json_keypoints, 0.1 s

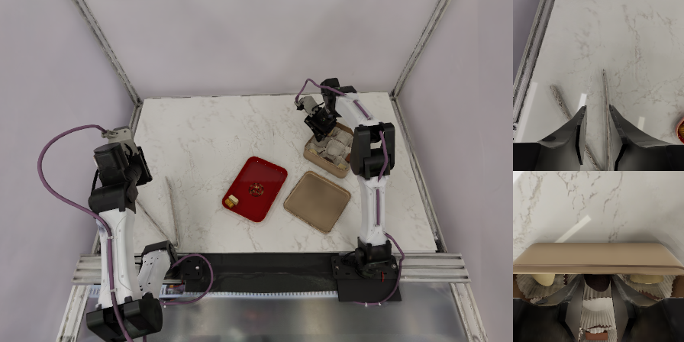R 489 -213 49, 21 28 -94, 80 -60 1, 29. L 237 365 234, 79 21 -58, 26 -97 0, 23. Camera -190 -5 945, 50 4 -86, 0 -100 -4
{"right": {"points": [463.0, -246.6, 161.3, 469.2, -198.7, 48.8, 508.2, -227.7, 49.1]}, "left": {"points": [142.9, 340.7, 303.7, 242.6, 344.4, 233.7, 231.6, 386.2, 233.5]}}

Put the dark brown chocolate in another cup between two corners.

{"right": {"points": [464.1, -248.3, 145.8, 471.8, -204.5, 32.7, 502.4, -227.2, 32.4]}, "left": {"points": [142.9, 340.5, 303.8, 242.7, 344.1, 233.8, 231.6, 386.1, 233.6]}}
